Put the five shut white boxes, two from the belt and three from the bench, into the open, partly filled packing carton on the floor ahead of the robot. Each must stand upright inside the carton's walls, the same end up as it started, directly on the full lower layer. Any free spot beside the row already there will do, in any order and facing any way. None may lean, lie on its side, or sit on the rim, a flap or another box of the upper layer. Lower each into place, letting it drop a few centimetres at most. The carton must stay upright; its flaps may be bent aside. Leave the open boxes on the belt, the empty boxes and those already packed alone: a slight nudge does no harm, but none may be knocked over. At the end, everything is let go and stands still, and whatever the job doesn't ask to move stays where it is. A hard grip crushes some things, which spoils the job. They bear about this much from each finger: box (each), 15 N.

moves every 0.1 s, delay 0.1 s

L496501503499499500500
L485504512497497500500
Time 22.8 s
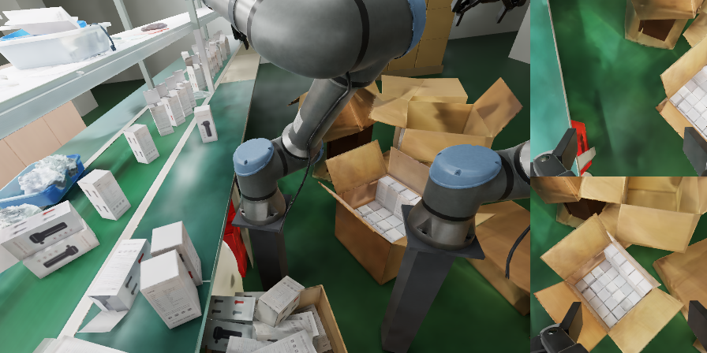C536 R640540456513587548596502472087 L489544500513588545596499474088

L469510525494494500500
L452517538492492500500
L438526547489490501500
L426536552487488501500
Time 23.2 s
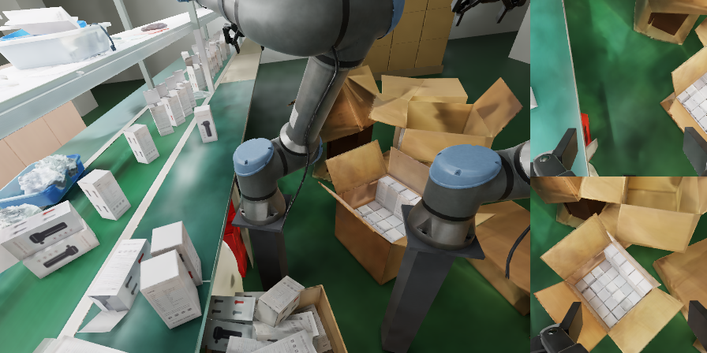C536 R640540456513587548596502472087 L477548509510592539598497481088

L418546554486486501500
L412556553485486501500
L411565549485486501500
L413572543485487501500
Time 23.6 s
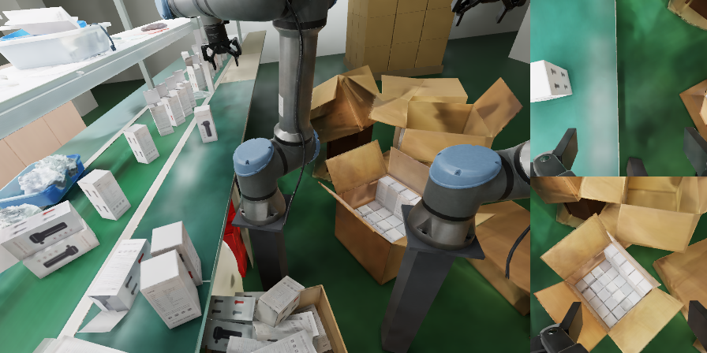C536 R640540456513587548596502472087 L447566529504597523600496498088

L419575535486488501500
L429573527488489501500
L441565519490491501500
L456552512492493501500
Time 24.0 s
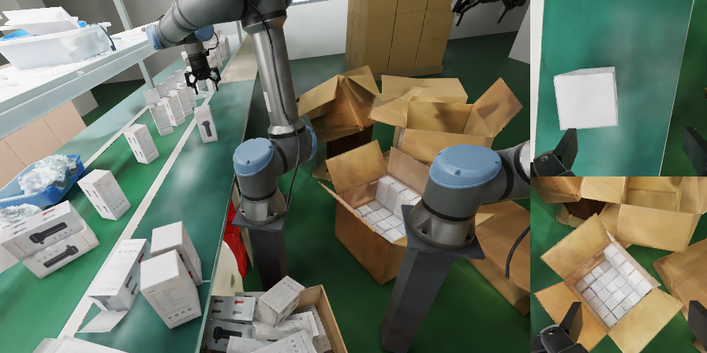C536 R640540456513587548596502472087 L419592541501600506599498514088

L472533507495496501500
L488514503
L496503501
hold
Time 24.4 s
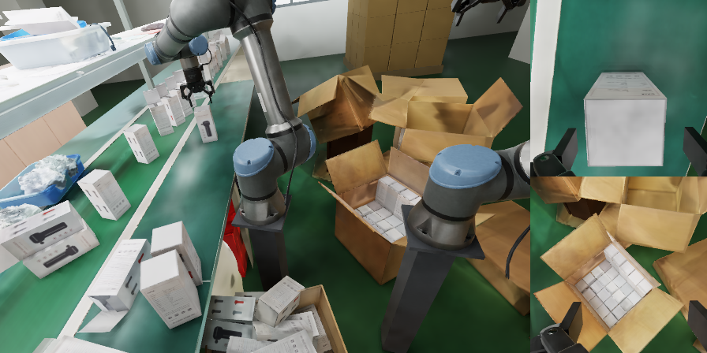C536 R640540456513587548596502472087 L410604543500600500598500519088

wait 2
L498503498
L497506496499501499500
L497512496
L499514498
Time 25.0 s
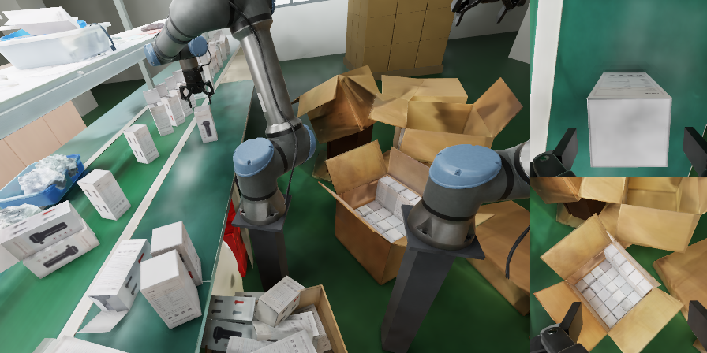C536 R640540456513587548596502472087 L409605542500600500598500518088

L500514500
L501513499
L501512500
L501511500
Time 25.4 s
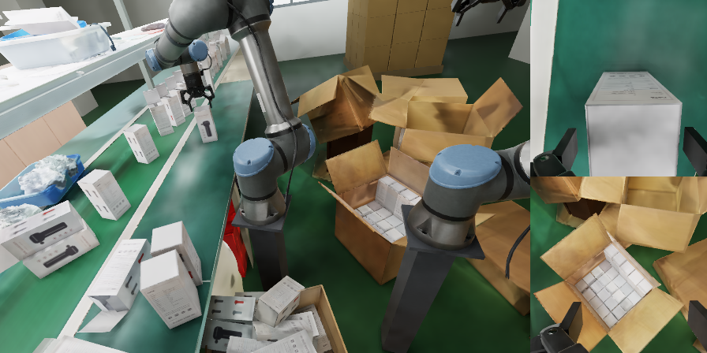C536 R640540456513587548596502472087 L408610542500600499598500518088

L501508500
L501506499500500500493
L501504499500500500493
L501506500500500500493
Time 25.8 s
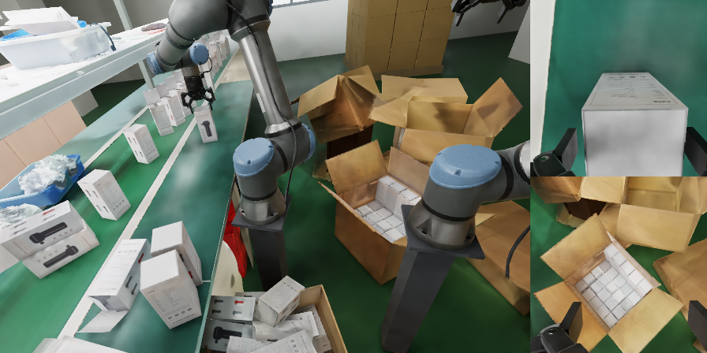C536 R640540456513587548596502472087 L408612542500600499598500518084

L501507500
L501508500
L501506500
L501506500
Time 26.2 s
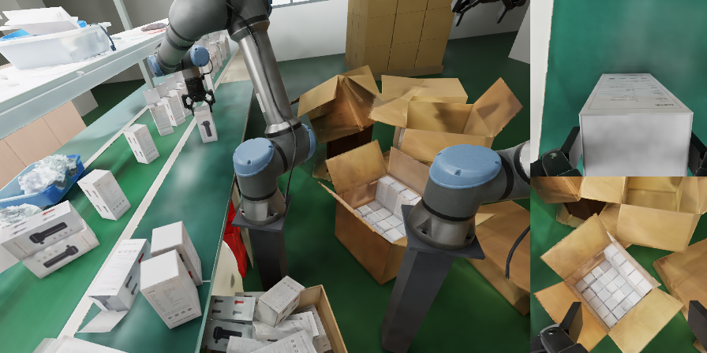C536 R640540456513587548596502472087 L408614542500600500598500518081

L501506500
L501505499
L501503499500500500494
L501501499500500500494
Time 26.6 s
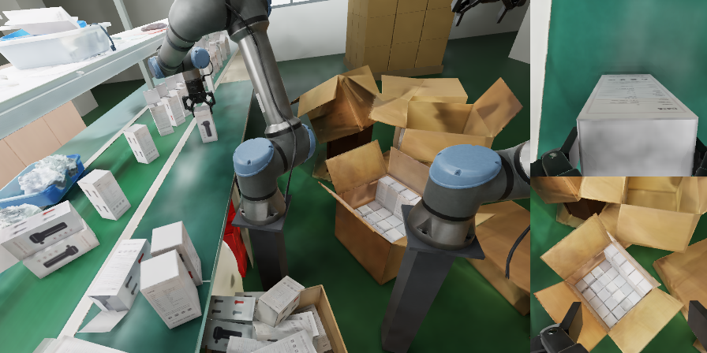C536 R640540456513587548596502472087 L408616542500600500598500518081

L501500500500500500494
hold
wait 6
L500494500
L500488500
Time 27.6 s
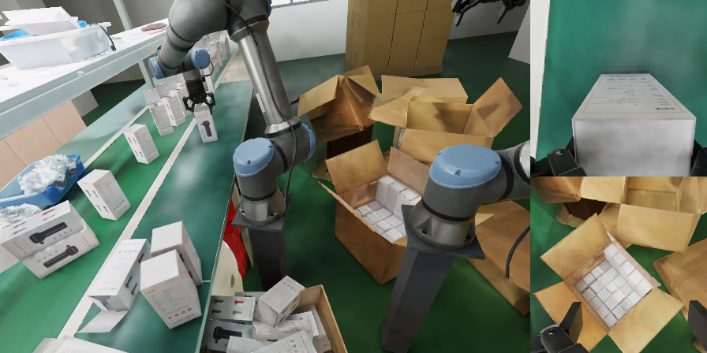C536 R640540456513587548596502472087 L409616542500600499598500518075

L499487501
L499492501
L499497501
L500499500
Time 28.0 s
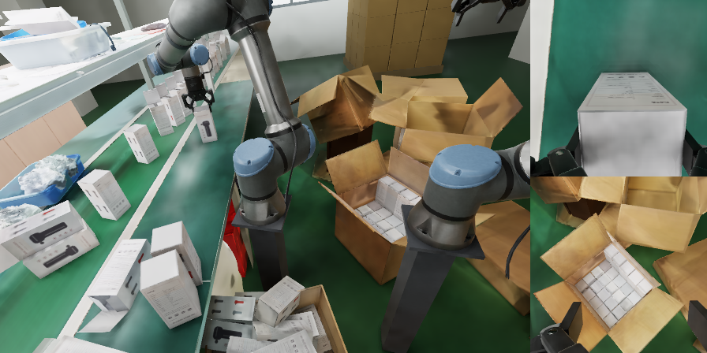C536 R640540456513587548596502472087 L409613542500600499598500518075

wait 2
L500503500501500500506
L500506500501500500506
L500505500501500500506
L499504500
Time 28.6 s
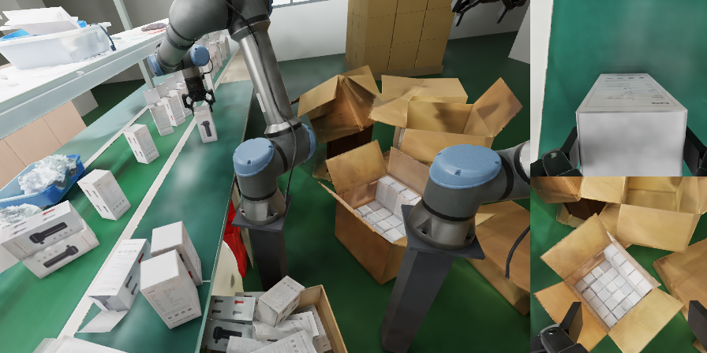C536 R640540456513587548596502472087 L409613542500600500598500518080

L500506500
L500507499
L500507499
L500506500
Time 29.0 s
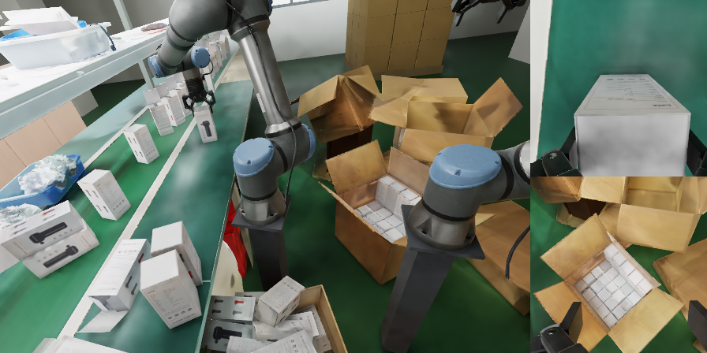C536 R640540456513587548596502472087 L409615542500600501598500518081

L499504500499500500493
L500503500499500500493
L500502499499500500493
hold
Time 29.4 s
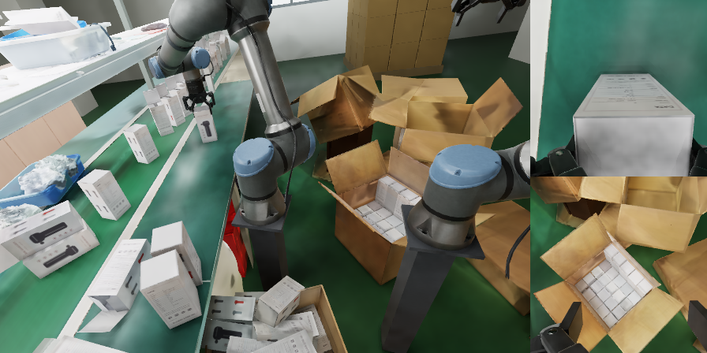C536 R640540456513587548596502472087 L409616542500600500598500518074

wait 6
L500495500
L500489500
L500488500
L500491501
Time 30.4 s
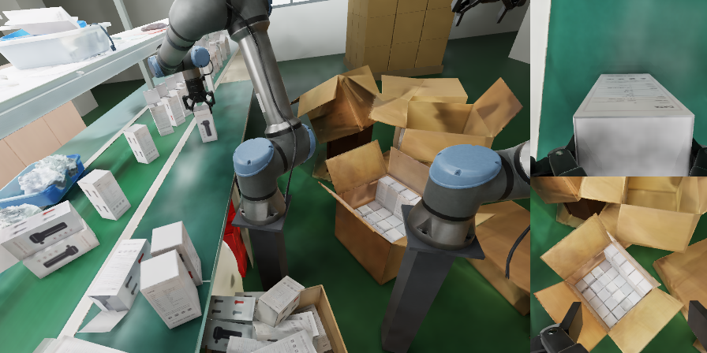C536 R640540456513587548596502472087 L409614542500600499598500518074

L500495501
L499497501
L499497501
L499497501
L499497501
hold
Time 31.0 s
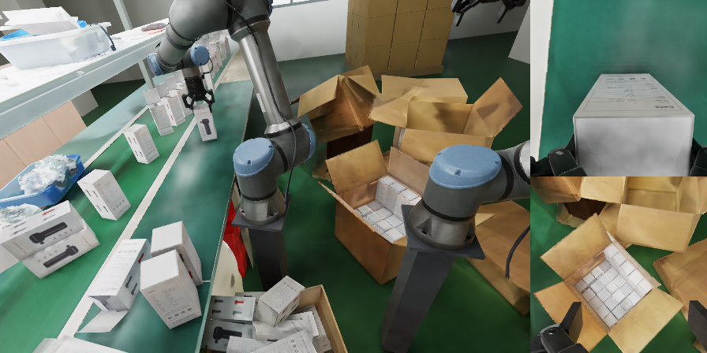C536 R640540456513587548596502472087 L409613542500600499598500518074

hold
hold
L500498500508500501500
L500497501515500503500
L500496500521500504500
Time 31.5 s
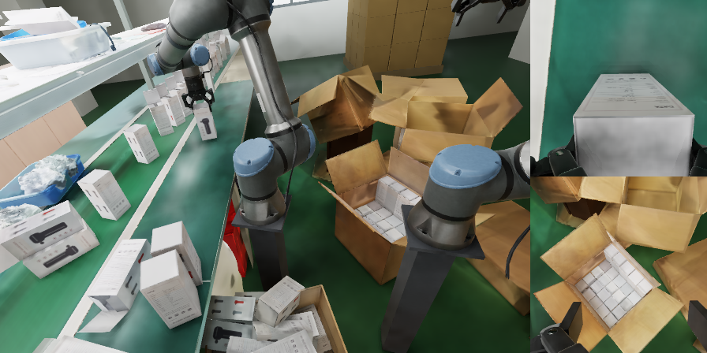C536 R640540456513587548596502472087 L409612542499600505598500518074

L500496501520500504500
L500496500520500503500
L499495501520500503500
L499496500513500502500
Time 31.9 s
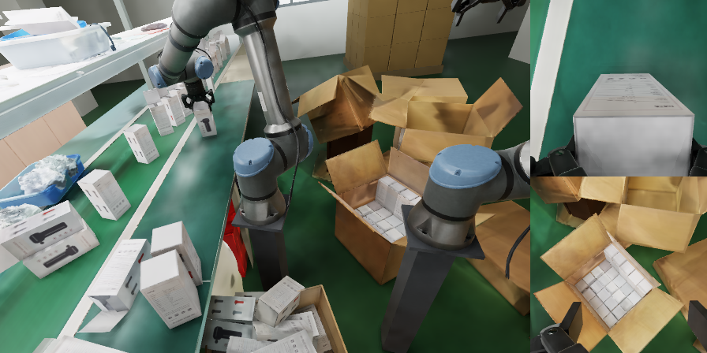C536 R640540456513587548596502472087 L409610543494595531598500518074

L499496500505500501500
hold
hold
hold
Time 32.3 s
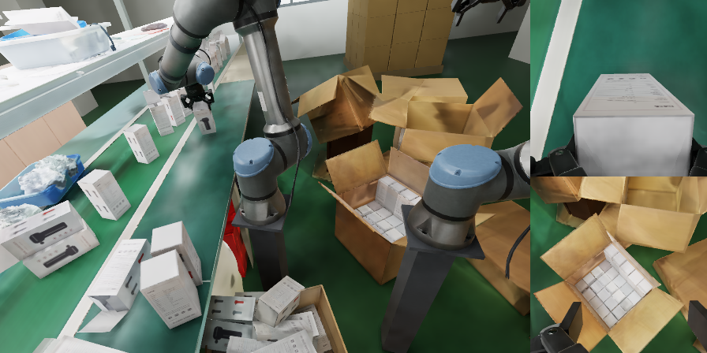C536 R640540456513587548596502472087 L408609543493592538598500518074

hold
L512499502499501499500
L543497504496502497500
L584493504490503495500
L618489497486504495500
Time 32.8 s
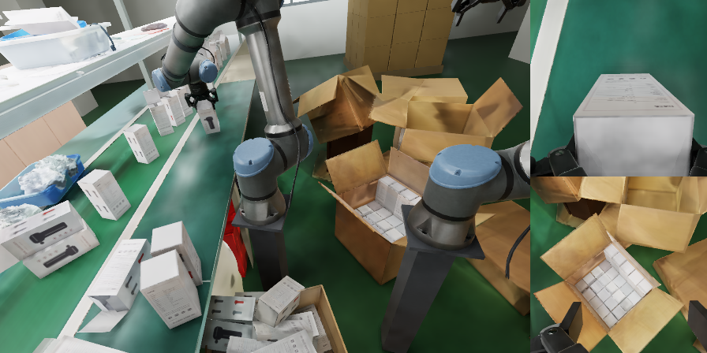C536 R640540456513587548596502472087 L418609544496594535599498517074

L634486483482505496500
L633484469482505498500
L619483459483505500500
L593485459487504502500
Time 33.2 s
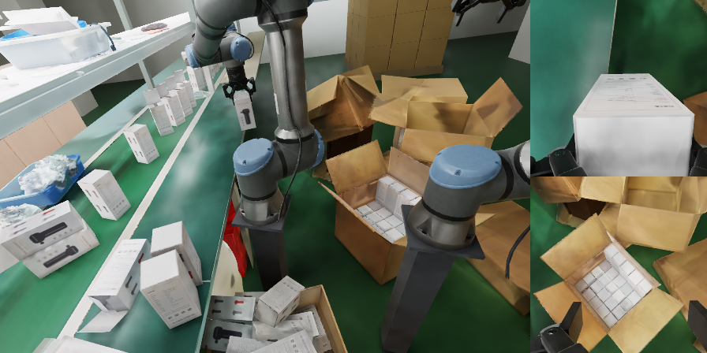C536 R640540456513587548596502472087 L465603537502599514599497511074

L557489470492503503500
L524495485496501502500
L505499496
hold
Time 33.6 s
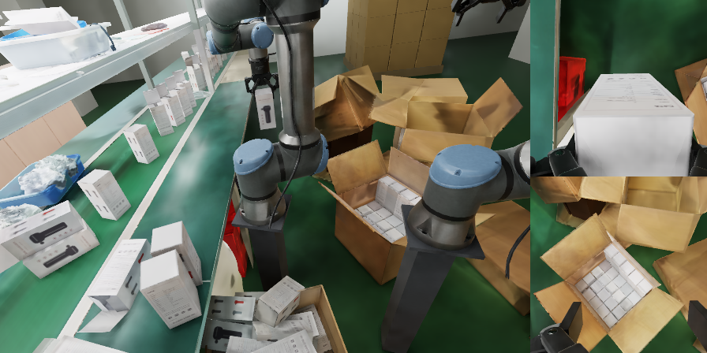C536 R640540456513587548596502472087 L485600527500600504600500508074

hold
hold
L509507503
L535525508498503499500
L573551510495506498500
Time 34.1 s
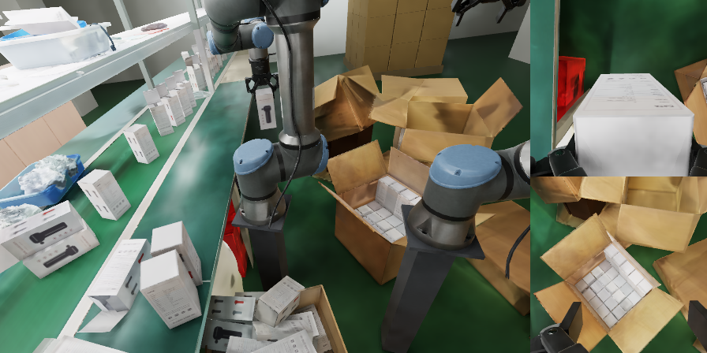C536 R640540456513587548596502472087 L487601528500600504600500508074

L609577504493509497500
L632594488492509498500
L590565486494506499500
L591568470494507501500
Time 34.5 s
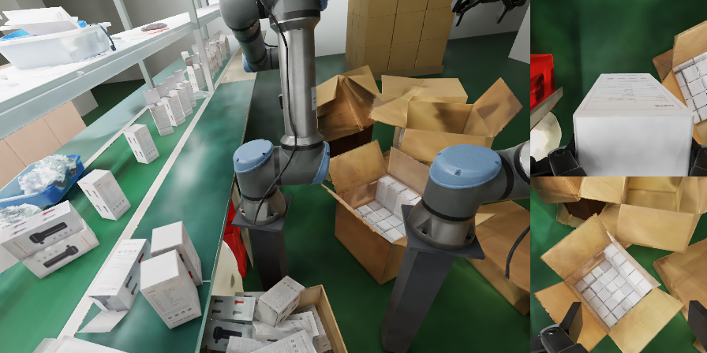C536 R640540456513587548596502472087 L524628528502600496600498498074

L596575455494508502500
L585567457494507501500
L566558453495505501500
L555551453496505502500
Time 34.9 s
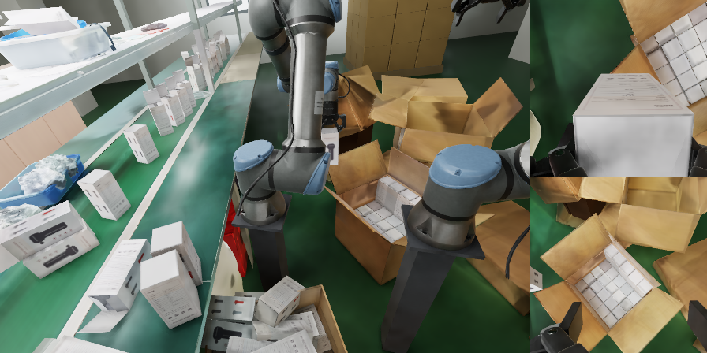C536 R640540456513587548596502472087 L555651515500599489599499490074

L555552449496505502500
L522523477498502501500
L505506495
L500501499
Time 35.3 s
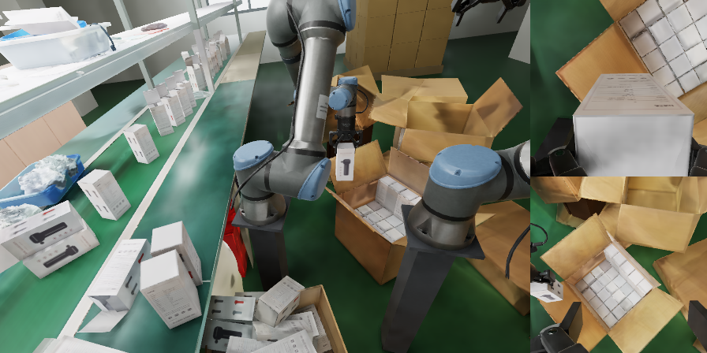C536 R640540456513587548596502472087 L569664502498599485599500486074

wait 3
L502505502500499501500
L510518510501496501500
L521537521502492501500
L531558529504487501500
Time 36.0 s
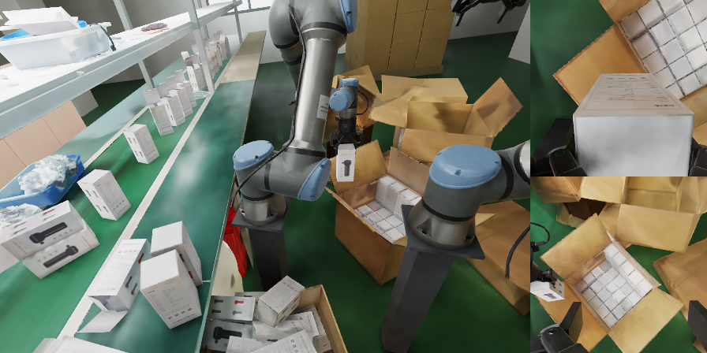C536 R640540456513587548596502472087 L571668504498599486599501489074

L537577532505484502500
L539594529505481502500
L539606523505480501500
L535612514506479501500
